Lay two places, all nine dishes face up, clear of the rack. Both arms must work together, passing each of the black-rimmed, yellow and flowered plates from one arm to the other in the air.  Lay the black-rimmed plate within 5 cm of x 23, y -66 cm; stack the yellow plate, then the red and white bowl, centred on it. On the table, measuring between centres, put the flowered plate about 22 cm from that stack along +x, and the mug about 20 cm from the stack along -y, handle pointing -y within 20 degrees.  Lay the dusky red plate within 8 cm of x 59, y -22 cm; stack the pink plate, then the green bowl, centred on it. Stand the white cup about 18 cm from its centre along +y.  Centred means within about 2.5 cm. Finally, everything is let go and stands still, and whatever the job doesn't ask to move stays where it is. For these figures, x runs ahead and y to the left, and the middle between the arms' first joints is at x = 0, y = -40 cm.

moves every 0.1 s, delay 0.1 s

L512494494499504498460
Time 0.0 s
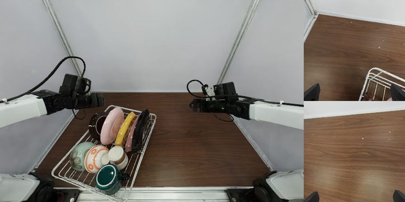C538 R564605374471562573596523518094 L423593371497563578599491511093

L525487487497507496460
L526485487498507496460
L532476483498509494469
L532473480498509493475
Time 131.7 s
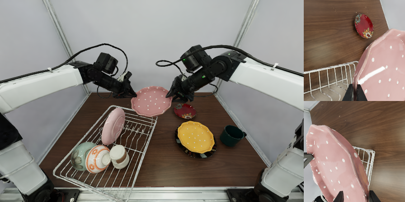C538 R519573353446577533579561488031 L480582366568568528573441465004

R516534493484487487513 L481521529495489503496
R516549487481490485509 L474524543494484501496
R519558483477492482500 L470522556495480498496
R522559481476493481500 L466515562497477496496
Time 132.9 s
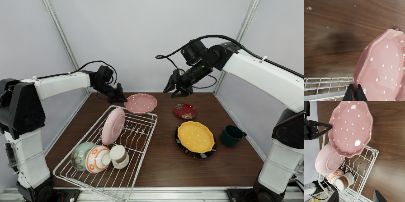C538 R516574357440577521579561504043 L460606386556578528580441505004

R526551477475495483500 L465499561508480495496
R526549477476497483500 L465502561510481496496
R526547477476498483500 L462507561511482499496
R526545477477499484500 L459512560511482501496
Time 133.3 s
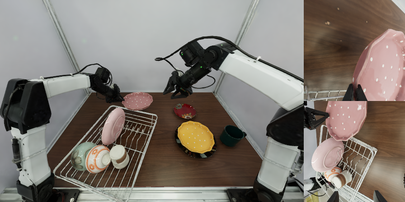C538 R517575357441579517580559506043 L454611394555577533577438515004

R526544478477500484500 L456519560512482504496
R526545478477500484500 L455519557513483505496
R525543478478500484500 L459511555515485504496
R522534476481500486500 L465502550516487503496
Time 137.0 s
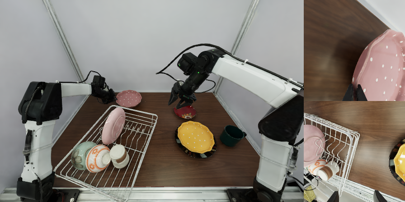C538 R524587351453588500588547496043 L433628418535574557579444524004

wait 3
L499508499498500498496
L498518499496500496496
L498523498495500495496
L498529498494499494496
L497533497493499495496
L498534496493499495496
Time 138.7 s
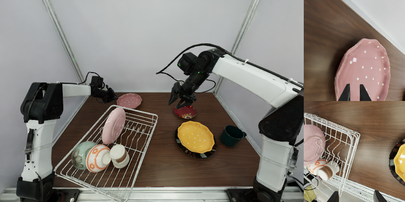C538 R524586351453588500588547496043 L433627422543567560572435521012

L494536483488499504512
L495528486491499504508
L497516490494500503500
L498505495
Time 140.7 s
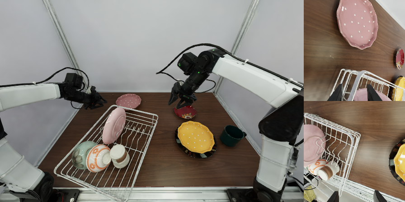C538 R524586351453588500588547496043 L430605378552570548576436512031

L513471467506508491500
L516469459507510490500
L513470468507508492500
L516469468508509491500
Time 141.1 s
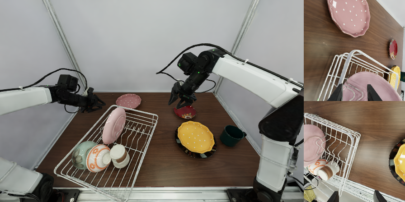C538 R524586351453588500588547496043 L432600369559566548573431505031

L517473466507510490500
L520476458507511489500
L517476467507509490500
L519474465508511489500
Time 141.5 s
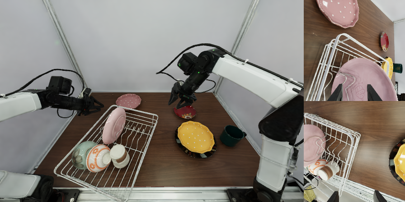C538 R524586351453588500588547496043 L435596359565560547568427498031

L520476465508511489500
L520479462507512489500
L519478466508511489500
L517478472508510490500
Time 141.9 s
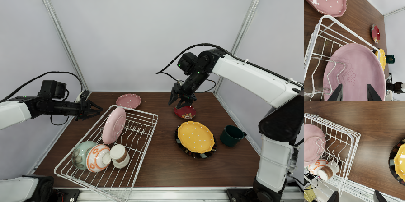C538 R524586351453588500588547496043 L438593350571554545564423491031

L515483476506509491500
L514485479505509492500
L512485482505508492500
L511485484505507493500
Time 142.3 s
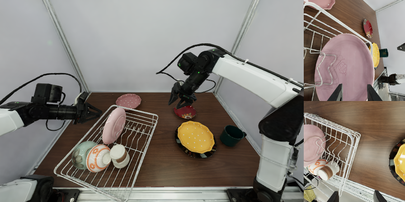C538 R524586351453588500588547496043 L441590343577549542559420485031

L510486485505507493500
L510486486505506493500
L509487487505506493500
L509487487505506494500
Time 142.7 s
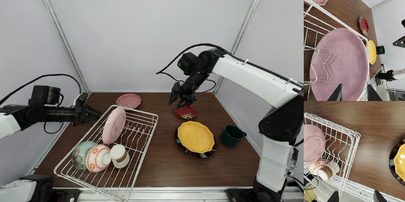C538 R524586351453588500588547496043 L442590340579546540556419482031

L508487491504505494500
L508487493504505495500
L507489495503504495500
L506490496503504496500
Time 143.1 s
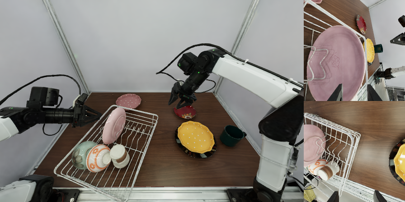C538 R524586351453588500588547496043 L442589339580544539555419480031

L506490496503503496500
L506490496503503496500
L505490497503503496500
L503493498502502497500
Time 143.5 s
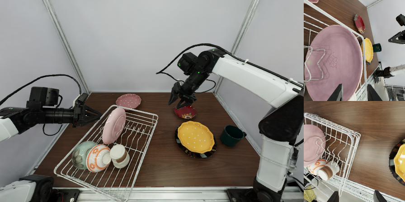C538 R524586351453588500588547496043 L443587338582542539552418477031

L502496499
hold
hold
hold
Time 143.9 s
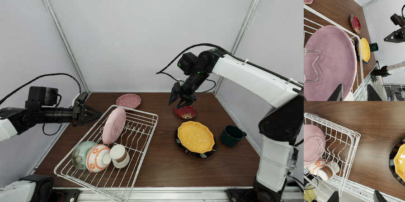C538 R524586351453588500588547496043 L444586338583540538551417476031

hold
hold
L508505505
L517509509500501501500
L523512514
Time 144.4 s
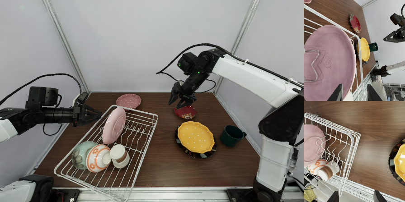C538 R524586351453588500588547496043 L445586337584539537550417475031

L522514519
L517511521500497501500
L514508521501496501500
L511506519502496501500
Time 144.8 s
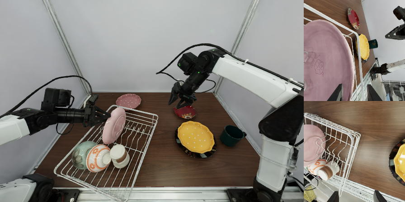C538 R524586351453588500588547496043 L454590340586540532549416475031

L510505517502496501500
L505503514502496501480
L501503512502496502480
L498503510501496502486
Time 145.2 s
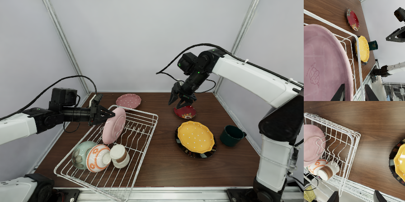C538 R524586351453588500588547496043 L457592342585541533549417475012

L499499508502497501500
L499499507502497501500
L499499507502498501500
L499500506501498501488
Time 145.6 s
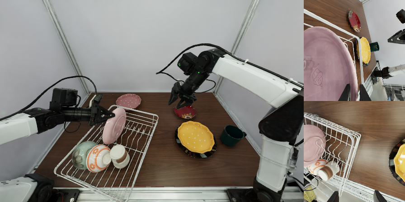C538 R524586351453588500588547496043 L457592343585540534550417475011

L499500504501499501488
L499499503501499500495
L499499503501499500495
L499499503500499500495
L492494504499499495495
L485489506497499489495
L484487505496500487495
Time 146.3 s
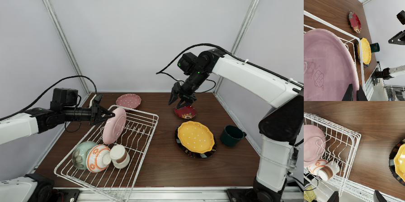C538 R524586351453588500588547496043 L456592344585540535549416476005

L485488504498501488495
L490490501499502490495
L492491499500502491495
L492491499500502490495
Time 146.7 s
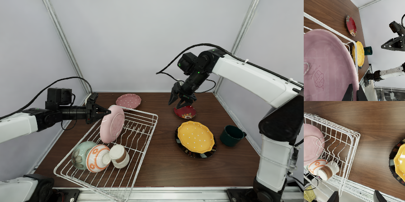C538 R524586351453588500588547496043 L451590346588532536540410482005

L493491498500502491495
L496492498501503493495
L498493497502503495495
L500494496502504496495
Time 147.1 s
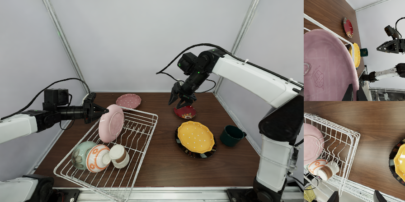C538 R524586351453588500588547496043 L449589347589528536536408483005

L500496495501503497495
L500497494501503497495
L500497494501503497495
L501498494500503498495
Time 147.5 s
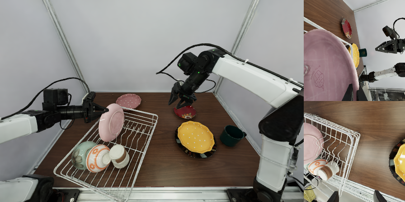C538 R524586351453588500588547496043 L449588347590526536534408482005

L501497495500503498495
L501497496
L501498498
L500498499
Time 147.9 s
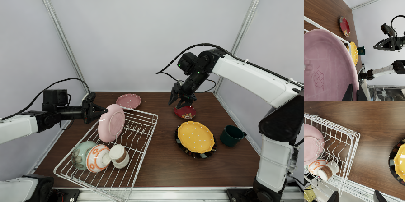C538 R524586351453588500588547496043 L449588346591525534532407481005

hold
hold
L492496502499500494495
L484493505497500488495
L477490507495500482495
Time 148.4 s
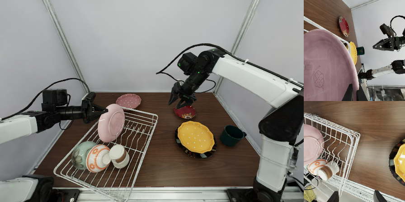C538 R524586351453588500588547496043 L448587346591523534530406482005

L476489508494501480495
L483486506494502482495
L488481504496502485495
L496475502499502490495
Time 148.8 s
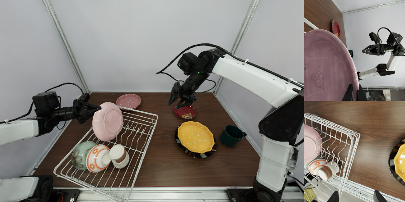C538 R524586351453588500588547496043 L440584349593507535511401489005

L500474501499502494495
L504475501
L507472502499499500495
L511465501501498503495
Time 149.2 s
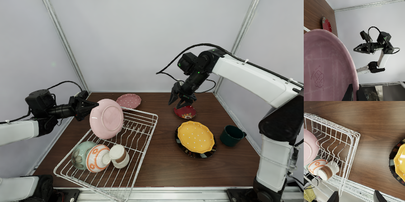C538 R524586351453588500588547496043 L440578348595502532506401488005

L514464501501498505495
L523468503501497510495
L529473506502496514495
L536484504503496518495
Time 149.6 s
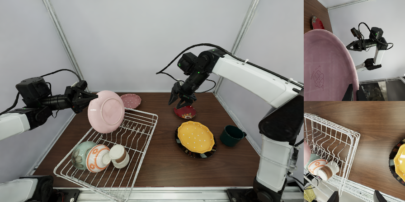C538 R524586351453588500588547496043 L447562345596504528510402480005

L539495501505496522495
L529507502504495520495
L528514502506496522495
L528518502508496525495
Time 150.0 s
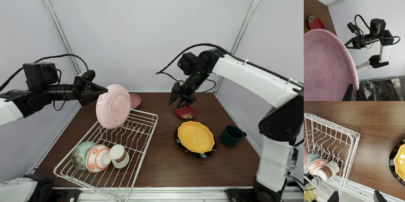C538 R524586351453588500588547496043 L458557342596514526522406473005

L532519501511498527495
L534518497514501528495
L528520499516501529495
L524523501517500530495
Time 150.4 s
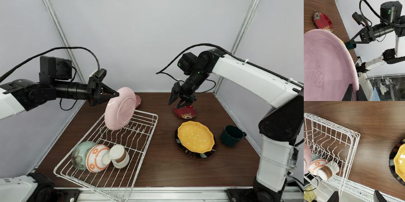C538 R524586351453588500588547496043 L471560338591533523540417461005

L522525502518501530495
L520526503518501529495
L519526506519502529495
L518526507520502529495
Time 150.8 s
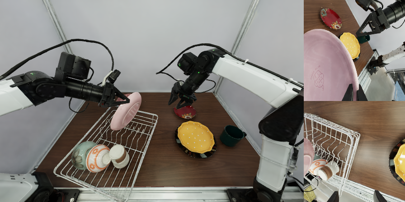C538 R524586351453588500588547496043 L479566335584549523553432449005

L518525508521503528495
L517525509522503528495
L517525510522504528495
L517525511523504528495
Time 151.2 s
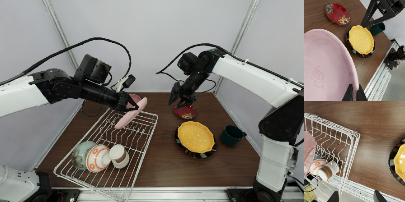C538 R524586351453588500588547496043 L488574334571565526562458434005

L517524511523504527495
L516524511523505527495
L515523511524505527495
L516522511525505527495
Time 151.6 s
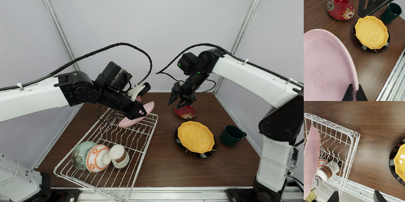C538 R524586351453588500588547496043 L496583333559575531562482424005

L515522510525505526495
L515521509525505526495
L508512511520502520495
L506509511520502519495
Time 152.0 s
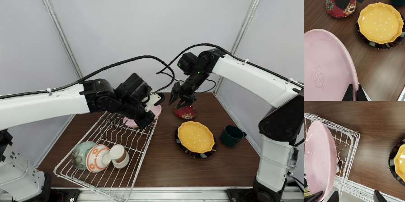C538 R524586351453588500588547496043 L502590332548579538557505418005

L504506510519502517495
L505506509519502517495
L504505507516501515495
L502505508515500514495
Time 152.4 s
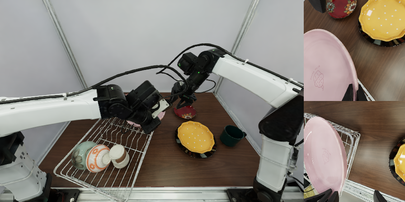C538 R524586351453588500588547496043 L505593332541580544551520416005

L499502509514500513495
L500501508514500512495
L501502507514500512495
L501503506514500512495
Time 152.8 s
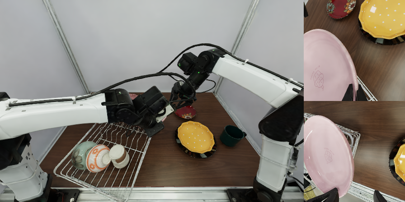C538 R524586351453588500588547496043 L507596332537579548547529417005

L501503506514500512495
L499500508512499510495
L498497509511499508495
L496495510509498507495
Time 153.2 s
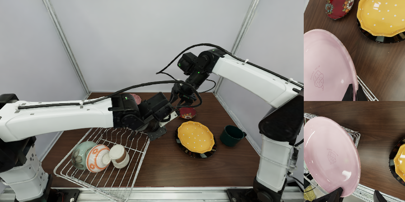C538 R524586351453588500588547496043 L509598331534579551543536417005

L496495509509498506495
L496495509508497506495
L495496509508497506495
L495497508507497505495
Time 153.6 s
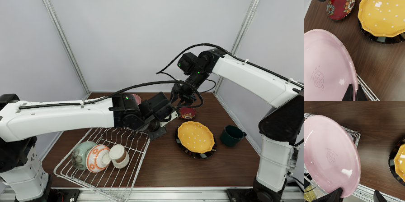C538 R524586351453588500588547496043 L509597331532578553542538418005

L494498506506498505495
L495498505505498503495
L496498504503498502495
L499499502
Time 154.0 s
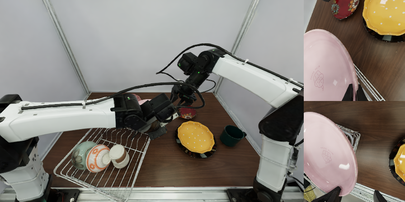C538 R524586351453588500588547496043 L508597333529577558542544421005

hold
hold
hold
hold
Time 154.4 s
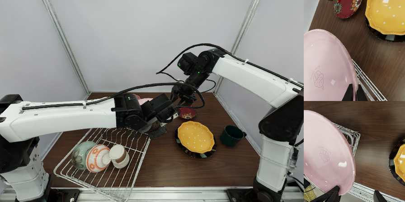C538 R524586351453588500588547496043 L508597333528576558542545421005

hold
R494508501500500501500
R489516501
R489516501
R487514501501500503500
R485510501503500504500
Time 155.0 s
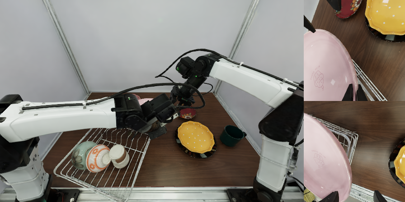C538 R523591352453588499588547495043 L508597333528576558542545421005

R486510501502500504500
R486506500503500504500
R487500501503500505500
R488500499503499504500
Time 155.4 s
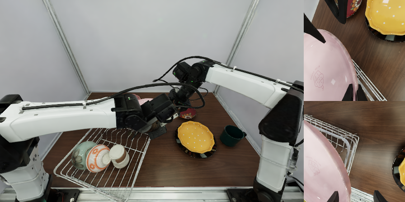C538 R520597352452588499588548495043 L508597333528576558542545421005

R490498498502499504500
R490498498502499503500
R490499497502500503500
R490501497501500503500
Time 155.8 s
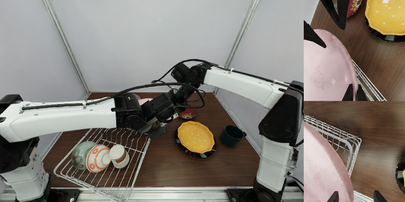C538 R518598353451587500587549496043 L508597333528576558542545421005

R492501497
R494497498501500503470
R496495498501500503470
R496495497501499502479
